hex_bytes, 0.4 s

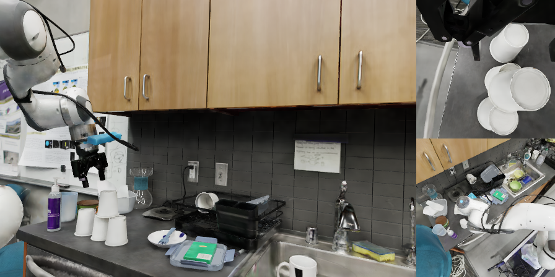R -409 171 956, 20 97 11, 31 -17 94, 80. Camera 381, 0 -1 100, 100 -3 0

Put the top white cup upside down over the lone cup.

71E8958538FA8E68F6193
